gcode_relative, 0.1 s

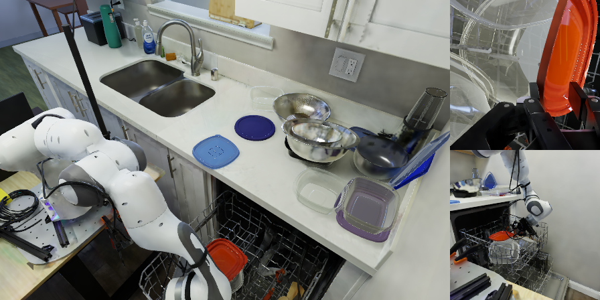R 589 124 -241, -20 74 -64, -18 62 77, 35. Camera 838 -208 776, -42 61 -67, 83 56 0

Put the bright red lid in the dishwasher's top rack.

G91 G1 X0.1 Y0.0 Z-3.0 A-0.9 B-0.3 C0.0 S34.6
